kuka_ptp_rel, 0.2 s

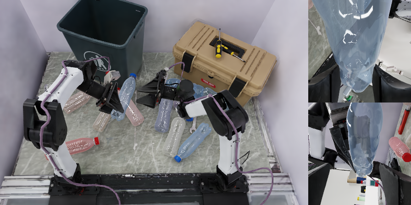R joints 28 116 53 73 -53 99, 322 40 201, 16 98 12, 1 12 -99, 82. L joints -9 102 84 -78 57 8, 247 124 194, -20 -82 -54, -13 -52 84, 45. Camera -175 14 957, 52 -3 -85, -2 -100 3

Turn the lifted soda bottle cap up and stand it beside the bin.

R: GRIP(81.5)
L: PTP_REL {A1 -0.01, A2 0.37, A3 0.33, A4 -0.41, A5 0.01, A6 0.39}
L: GRIP(0.8)
